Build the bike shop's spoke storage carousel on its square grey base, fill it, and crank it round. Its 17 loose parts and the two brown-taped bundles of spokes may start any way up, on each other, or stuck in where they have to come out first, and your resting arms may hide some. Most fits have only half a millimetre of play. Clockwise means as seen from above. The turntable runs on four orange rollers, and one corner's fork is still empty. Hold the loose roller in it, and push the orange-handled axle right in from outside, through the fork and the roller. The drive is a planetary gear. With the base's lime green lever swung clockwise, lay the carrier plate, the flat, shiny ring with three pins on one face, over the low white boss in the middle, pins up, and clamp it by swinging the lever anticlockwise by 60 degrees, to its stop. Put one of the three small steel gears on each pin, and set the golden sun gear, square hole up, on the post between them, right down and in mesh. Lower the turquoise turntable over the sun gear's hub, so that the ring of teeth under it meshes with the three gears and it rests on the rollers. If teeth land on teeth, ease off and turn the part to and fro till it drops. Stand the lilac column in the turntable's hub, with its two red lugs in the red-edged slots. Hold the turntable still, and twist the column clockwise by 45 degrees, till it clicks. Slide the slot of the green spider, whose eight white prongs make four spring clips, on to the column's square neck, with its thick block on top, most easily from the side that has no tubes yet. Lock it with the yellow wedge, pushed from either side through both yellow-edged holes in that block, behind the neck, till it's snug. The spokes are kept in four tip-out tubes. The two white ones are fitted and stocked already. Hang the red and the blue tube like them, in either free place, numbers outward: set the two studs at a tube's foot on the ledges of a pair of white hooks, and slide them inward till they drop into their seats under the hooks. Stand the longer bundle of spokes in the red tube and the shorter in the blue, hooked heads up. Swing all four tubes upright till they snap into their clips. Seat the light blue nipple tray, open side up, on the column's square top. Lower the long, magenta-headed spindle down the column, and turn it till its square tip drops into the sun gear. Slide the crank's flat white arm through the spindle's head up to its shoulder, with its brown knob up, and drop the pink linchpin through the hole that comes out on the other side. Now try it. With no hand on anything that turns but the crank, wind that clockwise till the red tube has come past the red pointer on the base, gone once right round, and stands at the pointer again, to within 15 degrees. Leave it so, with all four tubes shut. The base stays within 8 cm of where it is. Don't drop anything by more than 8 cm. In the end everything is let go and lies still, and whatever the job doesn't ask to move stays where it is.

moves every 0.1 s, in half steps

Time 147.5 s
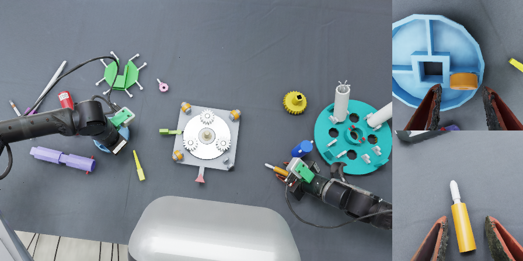C575 R562754291439564547561500579032 L442749310500600501575501434036

L502512502
L502512500
L502512500
L502510500
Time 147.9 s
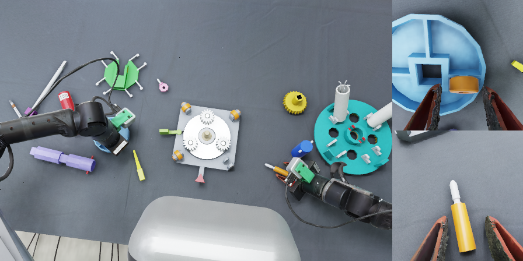C575 R562755291439564547561500579032 L442751309500600501575500434036

L502506502
L502504502
L502504502
L502504502
hold
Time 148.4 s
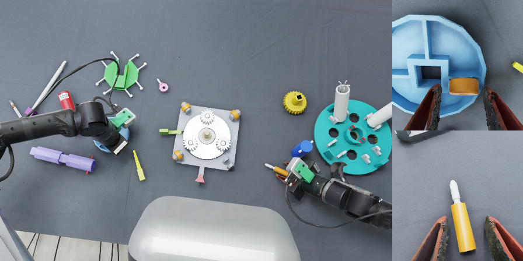C575 R562755291439564547561500579032 L442751310501600501575500434036

hold
hold
hold
hold
R500500500500500500467
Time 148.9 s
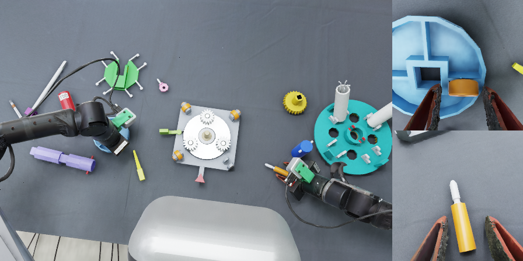C575 R562755291439564547561500579025 L442751310501600501575500434036

R500500500500500500467 L500502500
R500500500500502500482
R500500498500500500486
R500500498500500500487
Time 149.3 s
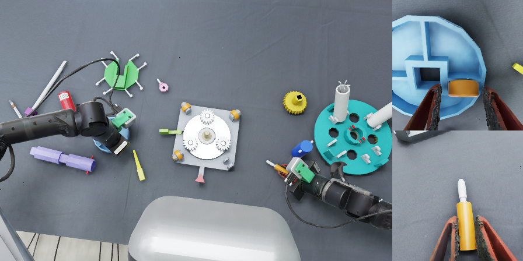C575 R562755291439564547561500579014 L442752310501600501575500434036

R500500498500500500487
hold
L498500500500500500478
L500500500500500500478
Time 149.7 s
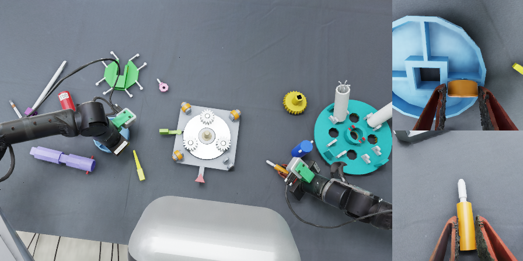C575 R562755291439564547561500579014 L442752310501600501575500434027

L500500500500500500487
L500500500500500500488
L500500500500500500488
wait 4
R498478498 L500476500
R494456497 L500450500
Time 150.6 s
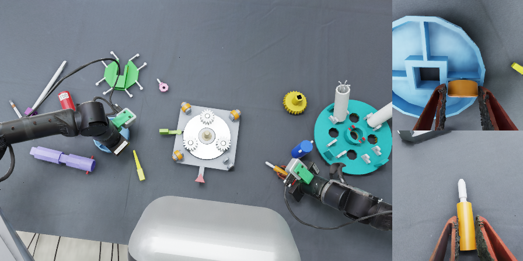C575 R561753290439565546561501580014 L443750309501600501575500433027

R487442492 L512428501
R489442491 L518418502
R493462495 L514446500
R500480504 L506476501
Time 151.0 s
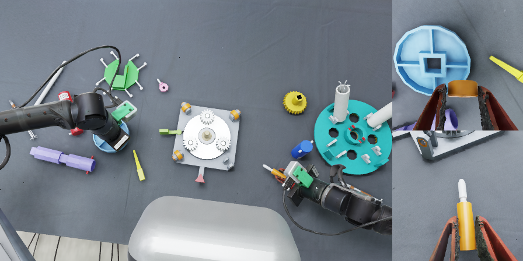C575 R558746287439565546560501580014 L445738310501600502575501434027

R505492509 L500496496
R505492509 L499498494
R503492508 L500498496
R503492508
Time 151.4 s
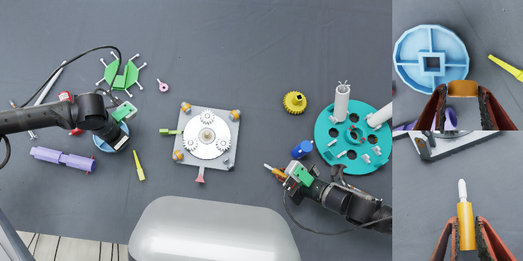C575 R559746287439565546561500580014 L445738310501600502574500433027

R503496506
R502496504
hold
hold
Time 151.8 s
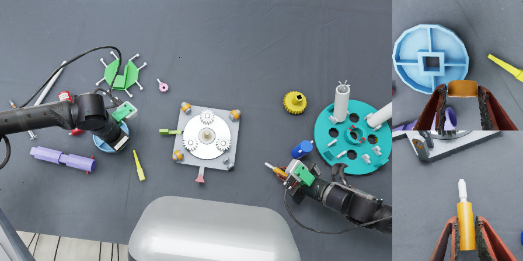C575 R559745288439564547561500579014 L445738310501600502574500433027

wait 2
R487502495500506502490 L506498499500504498490
R477502491500510502490 L512496499500508496490
R468506484500508500490 L516494498502510496490
R459506481498508502490 L518492500501510494490
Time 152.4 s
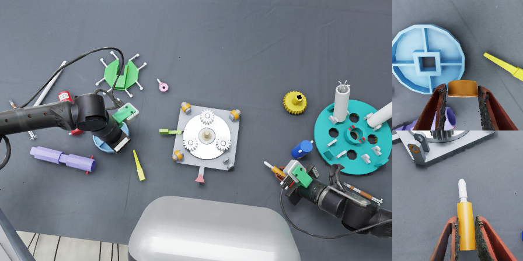C575 R557745288443564552567499574014 L446738309502600501572499430027

R457506481498508502490 L520492500501510494490
R457506481498508502490 L520492502501510494490
R464506482498506502490 L518494500501510494490
R464504482498506502490 L518492502499508494490
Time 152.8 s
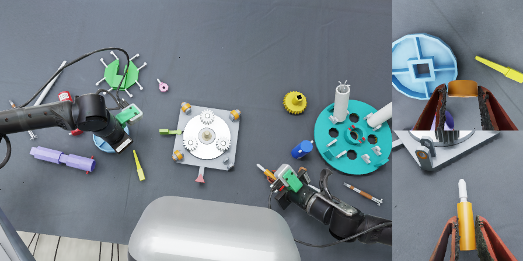C575 R552746286447564555572499570014 L449737308506600500567496426027

R464504484500508502490 L518492500499510494490
R458504483500508504490 L520492502501510494490
R455506481498508504490 L518492502501510494490
R457506481498510502490 L520492502501510494490
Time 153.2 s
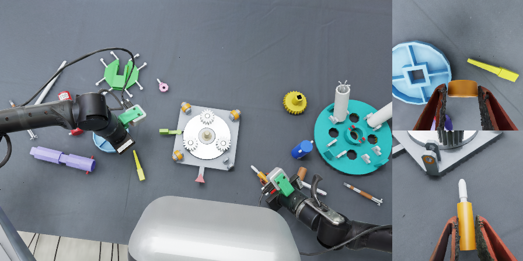C575 R548746284450564559576499565014 L451736308509600500563494423027

R457504481498510502490 L520492502501510494490
R462502483498506504490 L518492500501510494490
R460502483498506504490 L522492499501512494490
R462504486498508502490 L526490499501514492490
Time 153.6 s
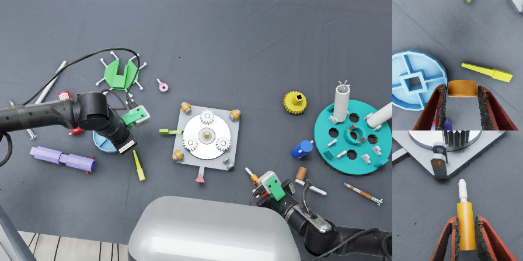C575 R543747282456564563581499559014 L455734308512599499557492418027

R456504483498510504490 L530490498499516492490
R454502483500510504490 L530490498499516492490
R453504482498508504490 L530490500501514490490
R462502488498504504490 L531492502501516490490
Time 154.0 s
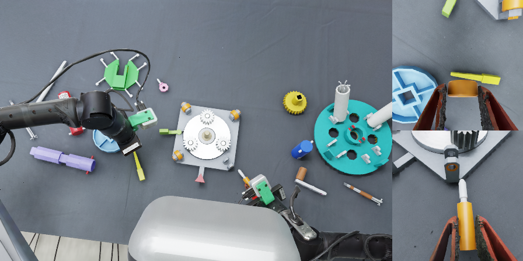C575 R537748280459564566585500553014 L460733306518598496546488412027

R473500495 L532494500501518490490
R482500500500502502490 L534496502501518490490
R486502502 L534498502501516490490
R488502499 L534498502501516490490
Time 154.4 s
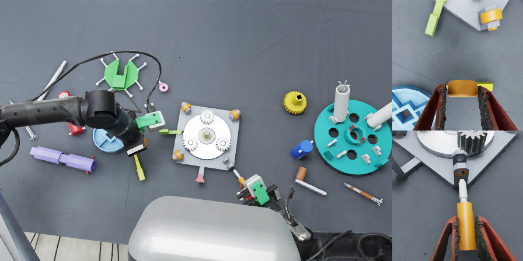C575 R534748280459563566585500552014 L466732305524597494534486407027

R492502499 L534500500499518490490
R496502498 L534500500499518490490
R496502498 L534500500501516490490
R496502498 L534500500501516490490
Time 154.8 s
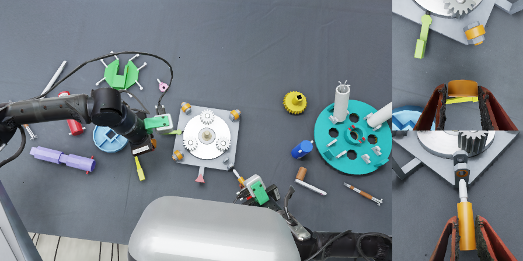C575 R534748280459563566585500552014 L472731305529595490521484403027

R496502498 L534500500499518490490
R496502498 L534502500499518490490
L536502498499516488490
L536502498499516488490
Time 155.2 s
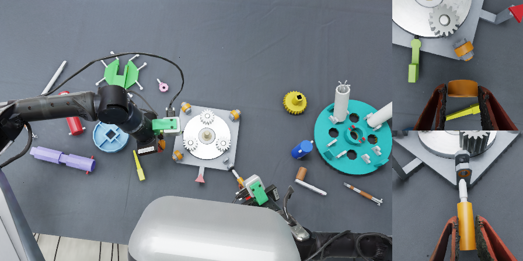C575 R534748280459563566585501552014 L478731304534593486507482402027

L534502498499516490490
L534502498499516490490
L536502498499518490490
L534502498499518490490
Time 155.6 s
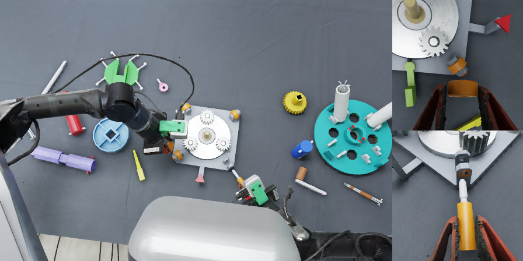C575 R534748280459563566585501552014 L484731303538591480493482402027

L536502498501516490490
L536502500501516490490
L536502498499518490490
L536502498499516490490
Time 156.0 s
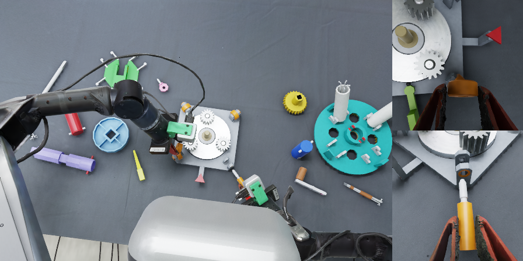C575 R534748280459563566585501552014 L490731302540588475479482404027

L536502498499516490490
L536502498499518490490
L536502500499516490490
L538502497499516490490
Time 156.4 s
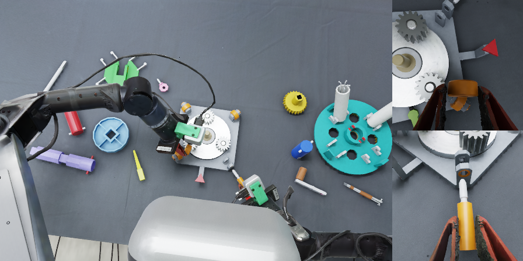C575 R534748280459563566585501552014 L495731301542586470468483407027

L536502498499516490490
L536500498499518490490
L536500498499518490490
L536504498499516490490
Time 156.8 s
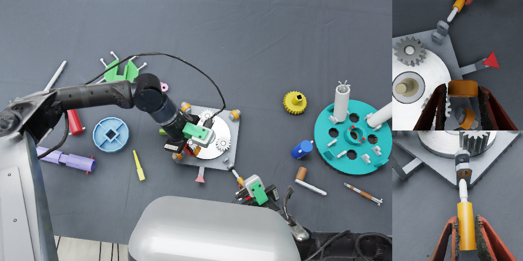C575 R534748280459563566585501552014 L502731300544582463453486413027

L536506498499516490490
L536508496499518490490
L536508496499518490490
L534510496499516490490
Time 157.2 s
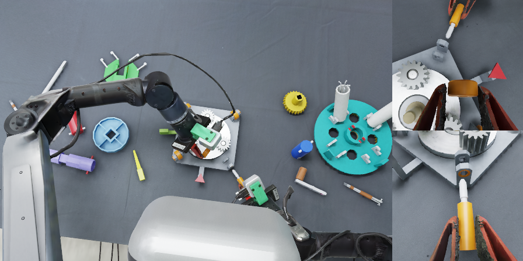C575 R534748280459563566585501552014 L508732299545579457442489419027

L532512496499516490490
L530512496499516492490
L526512497499512494490
L526510497499512494490
